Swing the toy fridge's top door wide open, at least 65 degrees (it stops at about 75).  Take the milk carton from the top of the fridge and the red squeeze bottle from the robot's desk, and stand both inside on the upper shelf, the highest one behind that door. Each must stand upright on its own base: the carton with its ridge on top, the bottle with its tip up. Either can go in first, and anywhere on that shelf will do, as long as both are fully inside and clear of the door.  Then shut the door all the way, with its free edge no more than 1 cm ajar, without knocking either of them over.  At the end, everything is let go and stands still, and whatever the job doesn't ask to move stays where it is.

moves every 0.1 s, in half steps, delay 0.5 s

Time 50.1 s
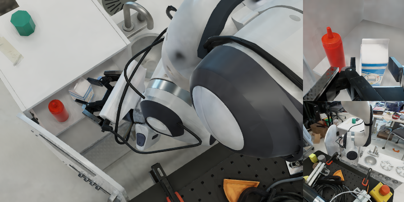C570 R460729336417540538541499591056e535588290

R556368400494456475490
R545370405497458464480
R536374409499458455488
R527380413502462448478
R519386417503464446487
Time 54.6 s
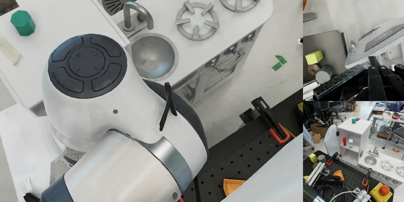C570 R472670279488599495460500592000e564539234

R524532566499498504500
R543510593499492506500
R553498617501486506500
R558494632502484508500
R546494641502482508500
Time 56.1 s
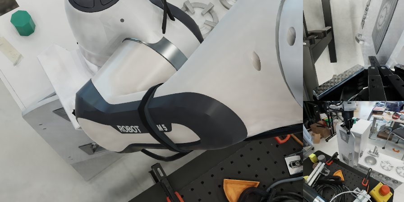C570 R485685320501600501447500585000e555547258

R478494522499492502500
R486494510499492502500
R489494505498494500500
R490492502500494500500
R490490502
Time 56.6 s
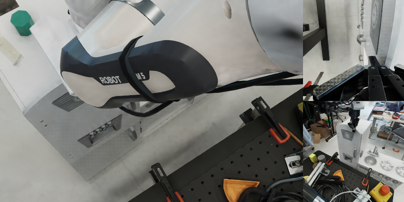C570 R481686332501600500443500582000e552552266

R490492502
R490492500
R490492502
R490494502
R493494504
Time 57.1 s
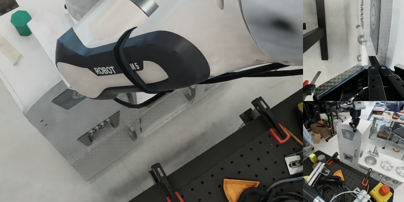C570 R480687334501600500442501581000e551554268

R495496503
R495496505
R495496505
R511482485501500504514
R525468465501500504508
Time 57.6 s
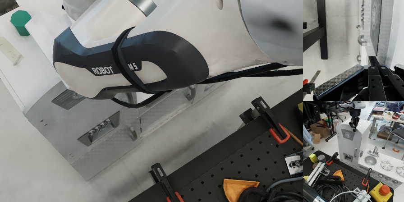C570 R479686333501600499440501580000e551553268

R537430448501502504540
R545394438503502505540
R553388430501502504540
R560394426498502500540
R557432437498504499540
R548470450496504499540
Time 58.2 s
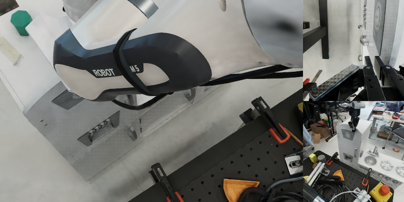C570 R480685332502600499440502580012e552552266

R538498460496504499537
R529514468494504499527
R526516471494504499517
R523512474494504501508
R520508479
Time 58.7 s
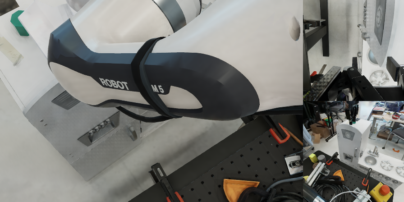C570 R483666326500600502439498579056e559544253

R513500487
R507496494
R500496500
R497498503
R495500503
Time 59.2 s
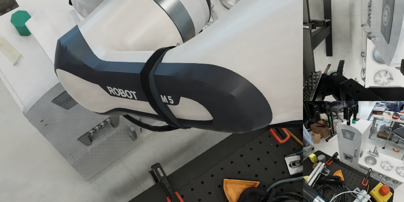C570 R486667323501600500440500580088e561543250

R495504503
R495504503
R497504503
R497504503
R497504503
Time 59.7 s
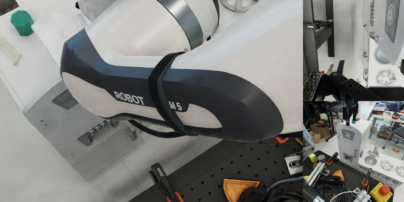C570 R488666322500600500441500581088e562542249

R498504500
R498504500
R498504500
R498504500
R498502500
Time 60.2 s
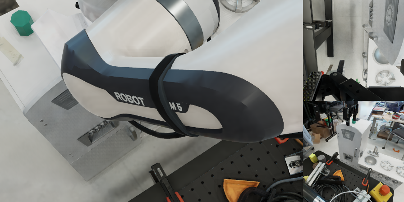C570 R488667322500600500441500581088e562542249

hold
hold
hold
hold
hold
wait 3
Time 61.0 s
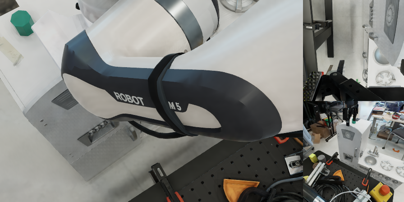C570 R488667322500600500441500581088e562542249

hold
hold
hold
hold
hold
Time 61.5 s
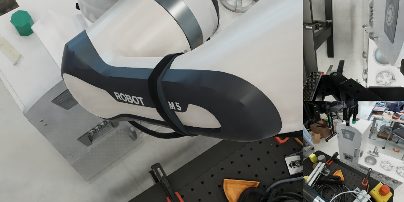C570 R488667322500600500441500581088e562542249

hold
hold
hold
hold
hold
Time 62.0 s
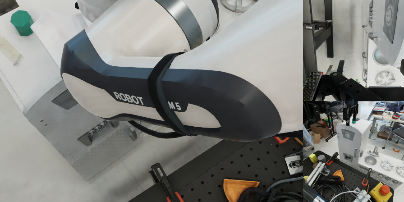C570 R488667322500600500441500581088e562542249

done
